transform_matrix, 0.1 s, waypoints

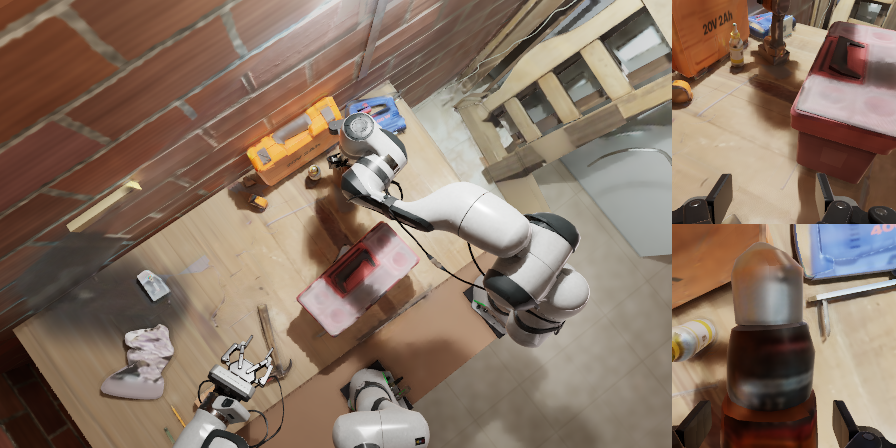R 643 -131 189, -1 0 -100, -45 -89 0, 90. L 375 415 254, 28 -75 -60, -92 -39 6, 66. Camera 449 85 1373, 6 -5 -100, -61 -79 0
right matrix: 0.891 -0.455 -0.007 0.643 -0.455 -0.891 -0.001 -0.131 -0.006 0.004 -1.000 0.189; gripper: 0.090
left matrix: 0.282 -0.918 0.279 0.375 -0.537 -0.392 -0.747 0.415 0.795 0.061 -0.603 0.254; gripper: 0.066

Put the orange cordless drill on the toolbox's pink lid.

right matrix: 0.896 -0.444 -0.004 0.643 -0.444 -0.896 -0.002 -0.131 -0.003 0.004 -1.000 0.190; gripper: 0.050
left matrix: 0.282 -0.919 0.277 0.375 -0.536 -0.390 -0.748 0.415 0.796 0.063 -0.603 0.254
